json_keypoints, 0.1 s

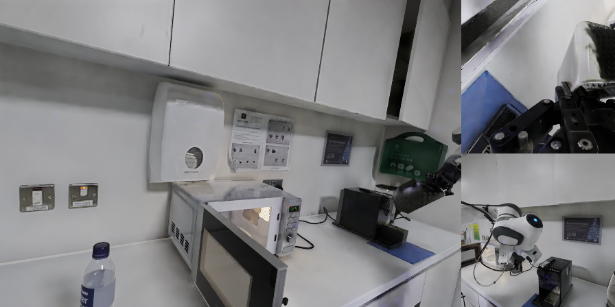R 291 -267 303, 21 61 -76, 53 59 61, 6. Camera -103 966 483, 85 -51 -10, -50 -86 12
{"arm": {"points": [266.5, -339.9, 394.8, 284.4, -274.2, 295.1, 298.1, -259.1, 310.9]}}

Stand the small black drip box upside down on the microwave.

{"arm": {"points": [290.9, -317.1, 401.7, 302.4, -243.5, 307.1, 314.1, -232.6, 319.0]}}
